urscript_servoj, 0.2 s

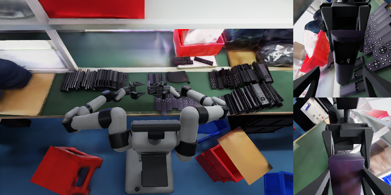R joints -38 50 -62 -93 -8 -58 -8, 369 -4 214, 1 100 -2, 62 1 78, 41. L joints -24 69 -48 -117 -9 -36 -10, 387 40 209, 25 -95 -20, -61 0 -79, 63. Camera -184 47 1194, 45 -3 -89, -4 -100 1
servoj([-0.6568, 0.8766, -1.0872, -1.6303, -0.1395, -1.0056, -0.1392]) # right
rq_move(138) # right
servoj([-0.4244, 1.1993, -0.8338, -2.0480, -0.1523, -0.6258, -0.1811]) # left
rq_move(76) # left

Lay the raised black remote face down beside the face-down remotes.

servoj([-0.6568, 0.8767, -1.0872, -1.6312, -0.1387, -1.0056, -0.1392]) # right
rq_move(168) # right
servoj([-0.4213, 1.1664, -0.8352, -2.0391, -0.1650, -0.5992, -0.1899]) # left
rq_move(75) # left
